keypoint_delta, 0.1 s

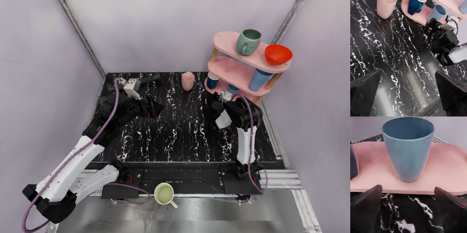R 311 778 578, 61 1 79, 79 -1 -61, 84. L -101 544 380, 56 29 78, 81 -41 -43, 87. Camera 855, -1 86 51, 100 2 0

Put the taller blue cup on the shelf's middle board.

R505498511500497502505498495 L500500500
